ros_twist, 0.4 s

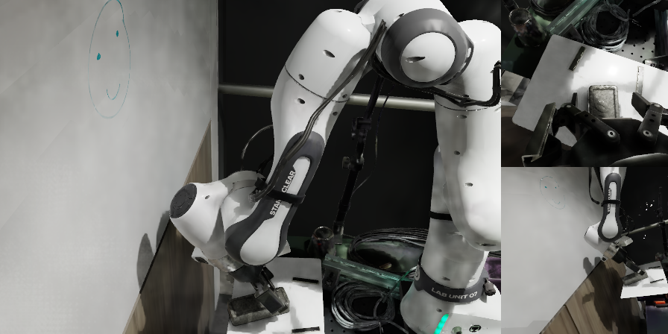R 336 7 92, -49 -18 -85, -38 93 2, 88. Camera 311 770 976, 9 -80 -59, -99 -11 0

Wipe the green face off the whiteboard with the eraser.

twist: {linear: {x: 0.000, y: 0.000, z: -0.017}, angular: {x: 0.00, y: 0.00, z: 0.00}}
gripper: {position: 0.088}
